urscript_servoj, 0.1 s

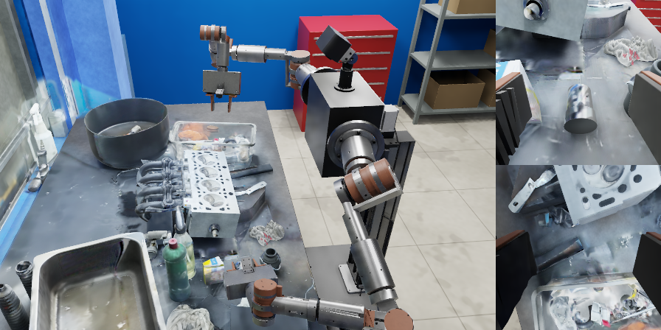R joints -4 56 47 -103 96 113 7, 378 -200 347, 9 33 -94, 97 -25 0, 59. L joints -55 -31 66 -113 -130 65 83, 347 424 119, 9 -93 -37, -100 -10 1, 56. Camera 426 1314 1107, -8 -82 -56, -99 10 0
servoj([-0.0664, 0.9842, 0.8159, -1.8024, 1.6677, 1.9718, 0.1217]) # right
rq_move(47) # right
servoj([-0.9578, -0.5456, 1.1488, -1.9687, -2.2759, 1.1385, 1.4564]) # left
rq_move(57) # left

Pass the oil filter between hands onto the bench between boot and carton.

rq_move(50) # right
servoj([-0.9485, -0.5338, 1.1194, -1.9688, -2.2823, 1.1538, 1.4398]) # left
